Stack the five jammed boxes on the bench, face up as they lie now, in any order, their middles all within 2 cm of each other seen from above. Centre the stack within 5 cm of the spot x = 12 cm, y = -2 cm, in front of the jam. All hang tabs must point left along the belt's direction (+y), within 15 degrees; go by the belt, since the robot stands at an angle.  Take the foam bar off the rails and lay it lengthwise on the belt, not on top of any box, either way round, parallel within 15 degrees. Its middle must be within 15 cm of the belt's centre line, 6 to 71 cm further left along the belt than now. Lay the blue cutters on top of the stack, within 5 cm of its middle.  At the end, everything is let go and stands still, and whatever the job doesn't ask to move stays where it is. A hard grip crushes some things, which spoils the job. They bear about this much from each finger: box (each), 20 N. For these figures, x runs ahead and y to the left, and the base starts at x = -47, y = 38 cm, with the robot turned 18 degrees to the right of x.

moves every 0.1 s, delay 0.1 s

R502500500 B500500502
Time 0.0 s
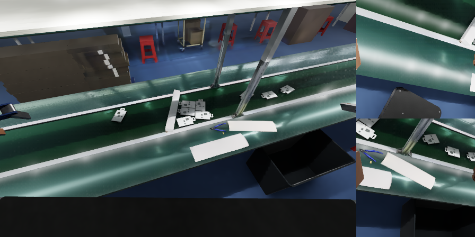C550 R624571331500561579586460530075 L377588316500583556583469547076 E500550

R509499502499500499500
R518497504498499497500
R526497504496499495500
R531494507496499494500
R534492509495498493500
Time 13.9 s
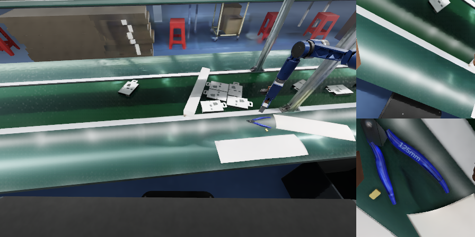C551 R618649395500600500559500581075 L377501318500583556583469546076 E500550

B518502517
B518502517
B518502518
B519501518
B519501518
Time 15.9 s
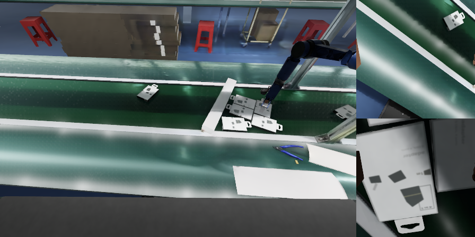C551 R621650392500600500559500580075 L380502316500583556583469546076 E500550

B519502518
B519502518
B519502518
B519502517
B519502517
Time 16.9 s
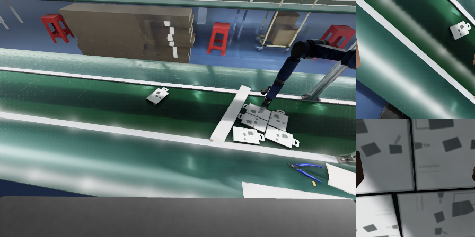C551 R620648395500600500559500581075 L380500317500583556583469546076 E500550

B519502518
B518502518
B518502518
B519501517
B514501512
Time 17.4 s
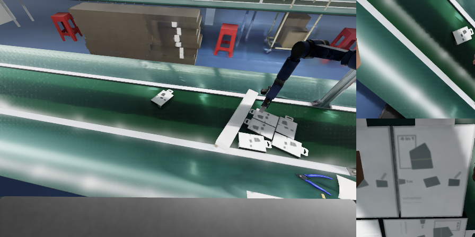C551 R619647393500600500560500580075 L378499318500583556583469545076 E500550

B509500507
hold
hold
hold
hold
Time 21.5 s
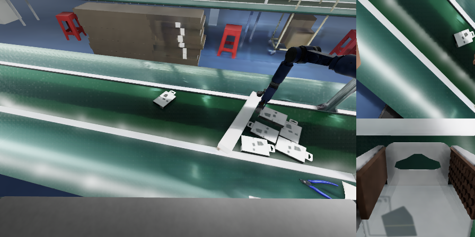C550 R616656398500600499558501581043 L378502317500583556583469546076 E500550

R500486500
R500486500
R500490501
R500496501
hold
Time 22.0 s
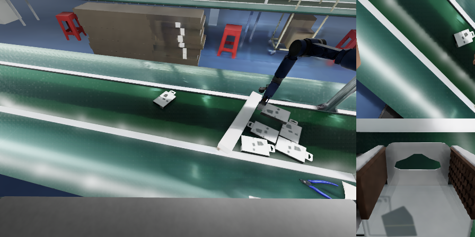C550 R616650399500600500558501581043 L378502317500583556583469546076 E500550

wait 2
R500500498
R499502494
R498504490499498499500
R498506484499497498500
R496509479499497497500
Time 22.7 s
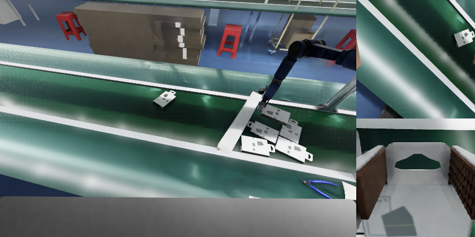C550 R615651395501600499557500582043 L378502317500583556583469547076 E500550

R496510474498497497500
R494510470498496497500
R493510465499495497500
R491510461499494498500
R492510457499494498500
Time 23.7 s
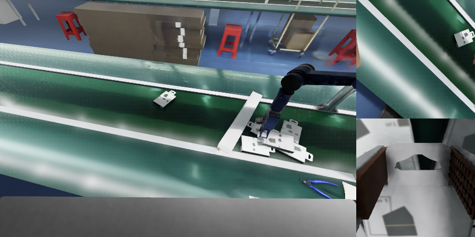C550 R605660352509600498540499592043 L378502317500583556583469546076 E500550

R483499444500493501500
R483496444500494502500
R483495446500494503500
R483494449501494503500
R484492453501495503500
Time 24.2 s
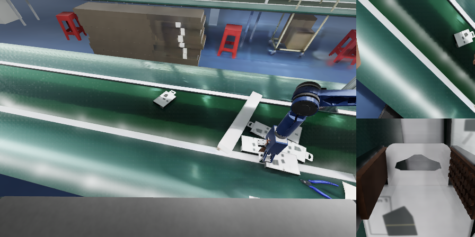C550 R595659322506600499529499596043 L378502317500583556583469546076 E500550

R485492457500496503500
R488493463500497503500
R490493470500497502500
R493494479500498501500
R496497489
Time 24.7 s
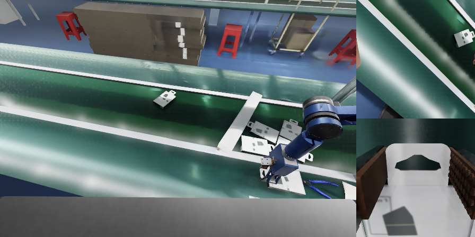C550 R588655303501600500523500597043 L378502317500583556583469546076 E500550

R499499496
hold
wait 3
R500505500
R499511500499500501500
R498513499
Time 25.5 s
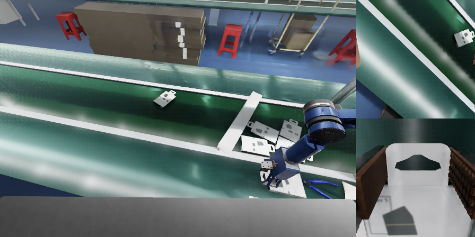C550 R588657301500600500522500598043 L378502317500583556583469546076 E500550

R499514500500501500500
R499512500
R499508499
R500505499
R500505500
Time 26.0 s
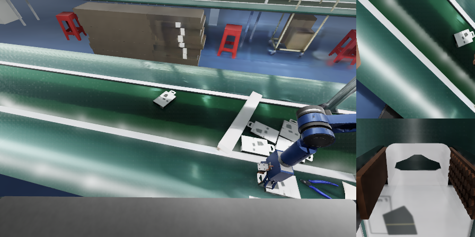C550 R588663301500600500523500597043 L378502317500583556583469546076 E500550

R500507500
R500506500
R500505499
R500502499500500500514
R500500500500500500514
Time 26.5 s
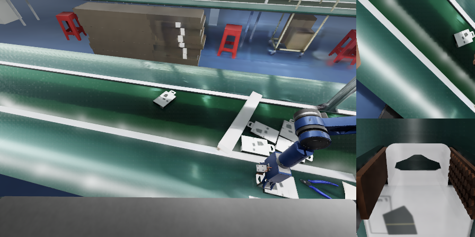C550 R588666301500600500523500597044 L378502317500583556583469546076 E500550

R500500501500500501510
R500499500
hold
hold
hold
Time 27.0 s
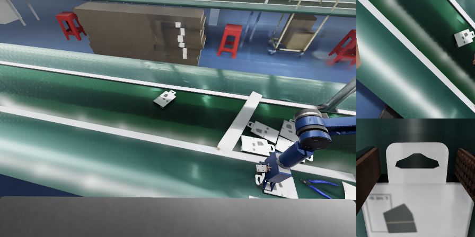C550 R587666301499600500523500597055 L378502317500583556583469546076 E500550

R500494500
R500488500
R500485501
R500485501
R500491501
R500491501500509500500
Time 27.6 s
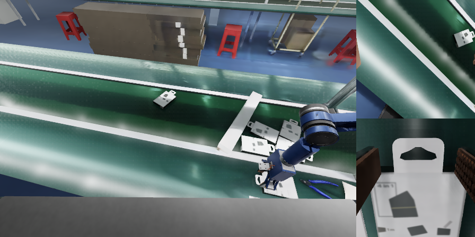C550 R587660301499600499523501597055 L378502317500583556583469546076 E500550

R500488500500517500500
R500487501500518500500
R500487501500518500500
R500492501500528500500
R500498500500539500500
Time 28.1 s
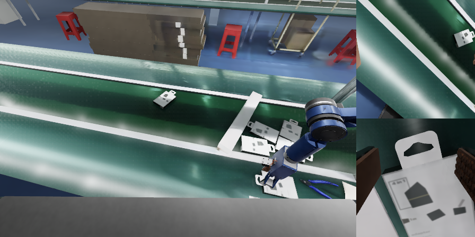C550 R587655301499600499555501583055 L378502317500583556583469546076 E500550

R500499500500541500500
R500499500500541500500
R500500500500541500500
R500500500500540500500
R500499500500540500500
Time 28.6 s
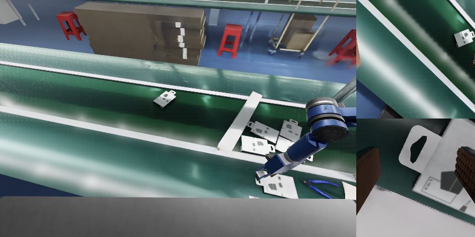C550 R588654301499600500599501516055 L378502317500583556583469546076 E500550

R500499500500541500500
R500499500500522500500
hold
hold
hold
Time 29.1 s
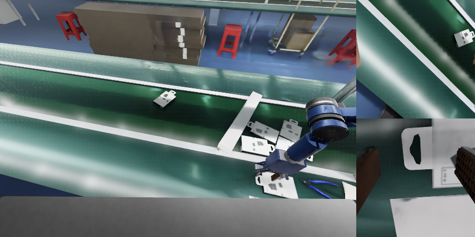C550 R588654301500600500596500472055 L378502317500583556583469546076 E500550

R505502502499506500500
R518508508496522500500
R537513518493542499500
R557516528492558499500
R576516535494567498500
R594511539497571496500
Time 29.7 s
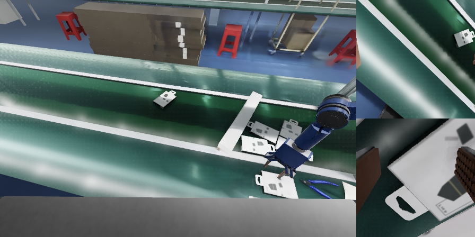C550 R606660310497600491553494415055 L378502317500583556583469546076 E500550

R605504538501569494500
R606496533504560493500
R592490524505546494500
R559491512504527496500
R523496504502510498500
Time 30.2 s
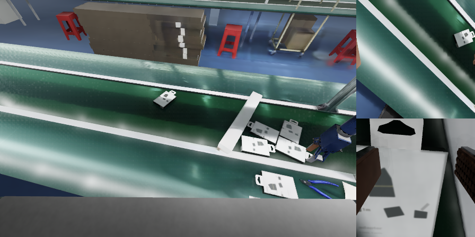C550 R656660328499600499449499414055 L378502317500583556583469546076 E500550

R504499500
hold
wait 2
R501505501500499501500
R502511502
R502513502499499500500
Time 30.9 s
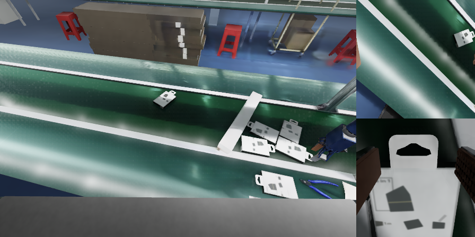C550 R659661329500600500445500417055 L378502317500583556583469546076 E500550

R500507501
R499506500
R500510500
R500510499
R500508499
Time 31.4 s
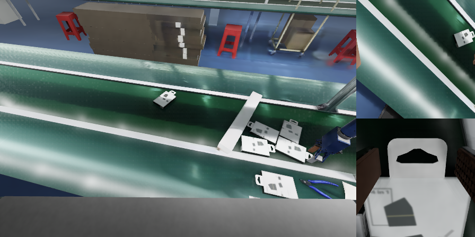C550 R659666329499600499445499416055 L378502317500583556583469546076 E500550

R500506500500500500495
R500505500500500500495
R499502500500500500494
R499500500500500500494
R500500500500500500494
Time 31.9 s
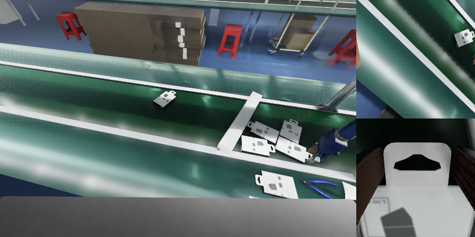C550 R659669329500600499445499416049 L378502317500583556583469546076 E500550

R500499500500500500494
R500499500500500500494
R501500500500500500494
R500500500500500500495
R500499500500500500495
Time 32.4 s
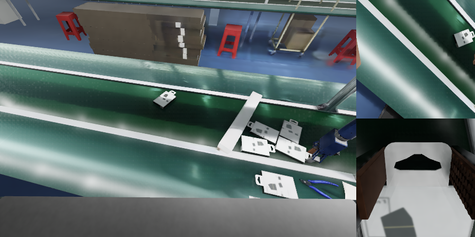C550 R659669329500600499445499416043 L378502317500583556583469546076 E500550

R500493500500500500507
R500488500
R501486501
R501485501
R500485501
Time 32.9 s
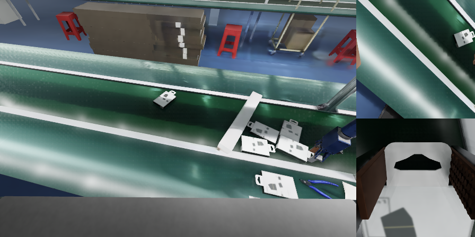C550 R659665329500600499445499416042 L378502317500583556583469546076 E500550

R500488500
R501489500500492500500
R501488501500483500500
R500487501500482500500
R500487500500482500500
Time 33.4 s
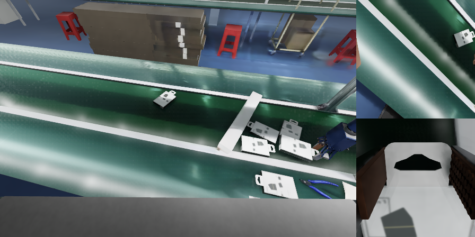C550 R659658329500600499460499408043 L378502317500583556583469546076 E500550

R500492501501471500500
R500497501501461500500
R500499500500459500500
R500500500499459500500
R500500500500458500500
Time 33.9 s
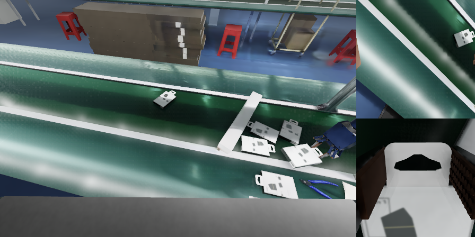C550 R659655329500600499526499404043 L378502317500583556583469546076 E500550

R500499500500459500500
R501499499500460500500
R500500500500459500500
R500500500500478500500
R500499500500497500500
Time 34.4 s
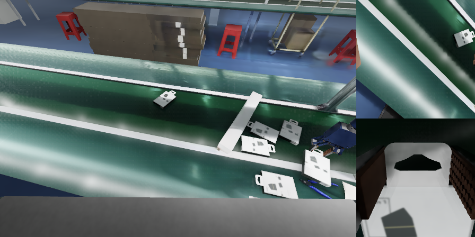C550 R660655329501600499586499449043 L378502317500583556583469546076 E500550

hold
hold
R488502498499494501500
R457508490497478503500
R423512479495459504500
R402510469495444505500
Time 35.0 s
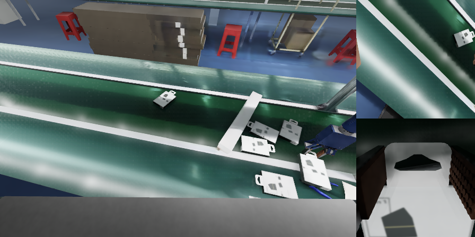C550 R647658325499600496596500473043 L378502317500583556583469546076 E500550

R396503463497434505500
R402495460501429504500
R416489463504430504500
R434486468506439503500
R452487476507453502500
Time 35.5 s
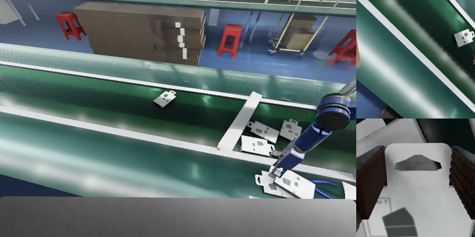C550 R598657306500600494555504584043 L378502317500583556583469547076 E500550

R473491486504473501500
R490496495501490500500
R498499500
hold
hold
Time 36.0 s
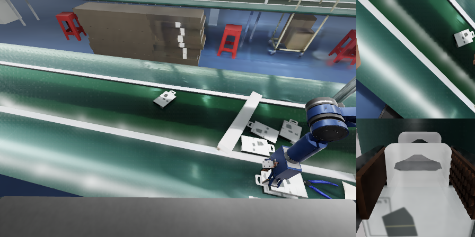C550 R588654300500600499522501598043 L378502317500583556583469546076 E500550

hold
R500505501
R499511501501501500500
R499513500
R500508500
R500504499
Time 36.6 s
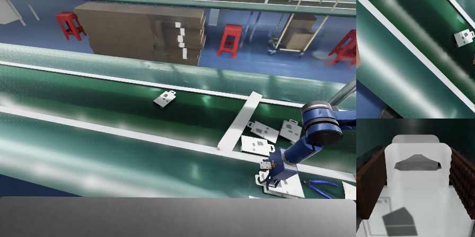C550 R588658301500600501522499598043 L378502317500583556583469546076 E500550

R500504500
R500506500
R500507499
R500506499
R500505500
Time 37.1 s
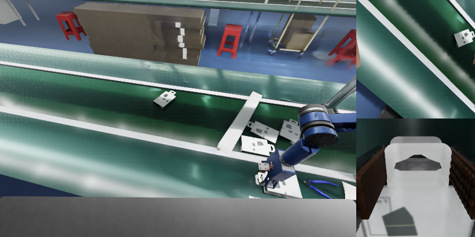C550 R588661301500600501522499598043 L378502317500583556583469546076 E500550

R500502500500500501514
R500500499500500501514
R500500500500500500511
hold
hold
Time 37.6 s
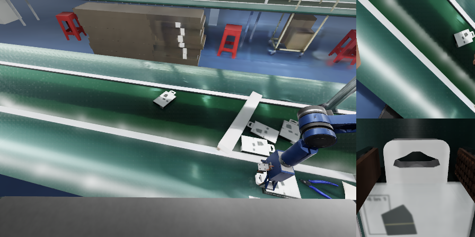C550 R588662301500600501522500598055 L378502317500583556583469546076 E500550

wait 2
R500493500
R500487500
R500486501
R500486501
R500491501
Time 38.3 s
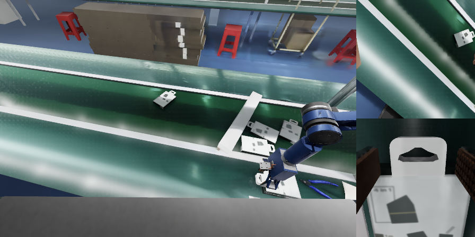C550 R587658301499600500522500598055 L378502317500583556583469546076 E500550

R500491501
R500488500
R500492501
R500498501
hold
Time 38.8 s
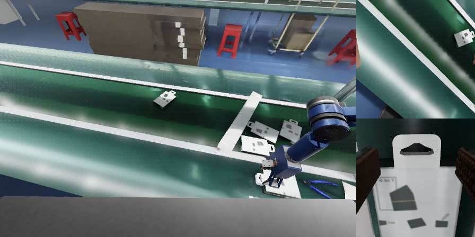C550 R587653301499600500522500597055 L378502317500583556583469546076 E500550

hold
R501500503
R503502512500502499500
R506504524500504498500
R508505534499505498500
R510506542499506498500
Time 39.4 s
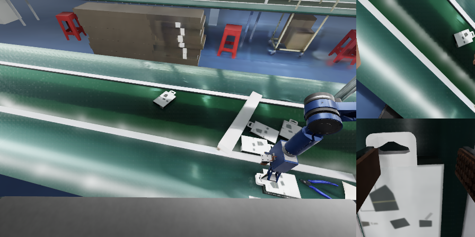C550 R590655308502600500526500597055 L378502317500583556583469546076 E500550

R512506549500507498500
R512505554500508498500
R512504558500509499500
R511502559500509499500
R511499559500509500500
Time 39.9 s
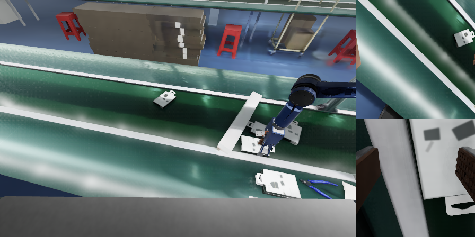C550 R597658337505600499540499591056 L378502317500583556583469546076 E500550

R508497556500509501500
R508495554501509501500
R505494549501508502500
R504493544501507502500
R504493538501506502500
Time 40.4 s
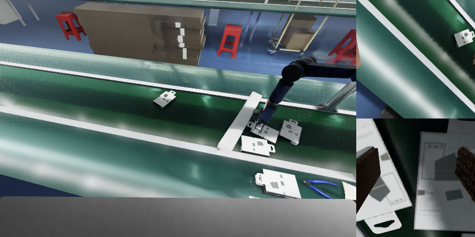C550 R602656366503600499555499584056 L378502317500583556583469547076 E500550

R502494530500505502500
R501495521500504501500
R500497512
R500498504
hold
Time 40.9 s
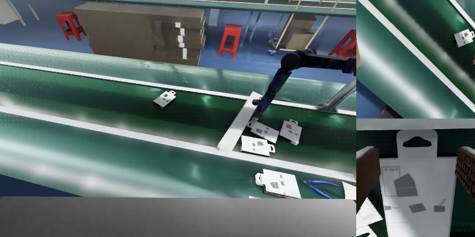C550 R603653378501600499560500580056 L378502317500583556583469547076 E500550

hold
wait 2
R500506500
R499512500
R498513500500499501500
R499513500
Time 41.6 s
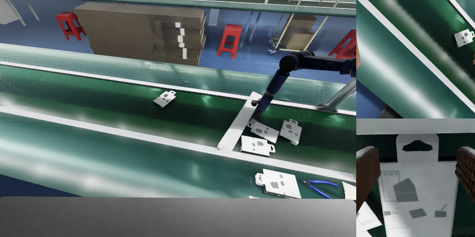C550 R602656378500600500560500580056 L378502317500583556583469547076 E500550

R500514499
R499514500500499500500
R498513500
R499512499
R500511499
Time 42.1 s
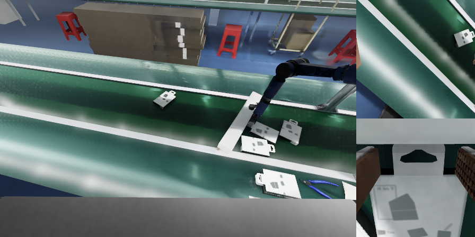C550 R602663379499600500559500581056 L378502317500583556583469547076 E500550

R500510500
R500508500
R500506499500499500495
R499505500500499500495
R500502500500500500494
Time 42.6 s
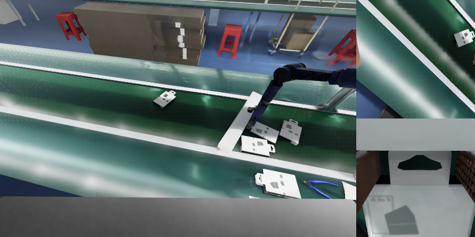C550 R602668378499600500559500581053 L378502317500583556583469547076 E500550

R500500500500500500494
R500500500500500500494
R500500500500500500494
R500500500500500500494
R499499500500500500494
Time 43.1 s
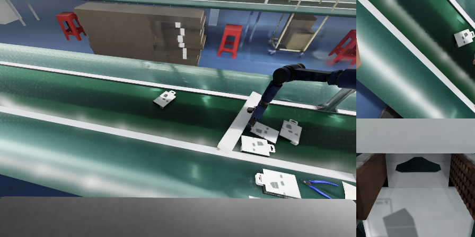C550 R602668378499600500559500581044 L378502317500583556583469547076 E500550

R500499500500500500494
R500500500500500500495
R500500500500500500495
R500493501500500500507
R500487500
R500486500
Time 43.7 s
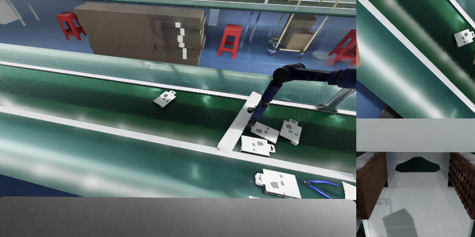C550 R602667378500600500558501581042 L378502317500583556583469547076 E500550

R500486501
R500486501
R500488500
R500488500
R500487500
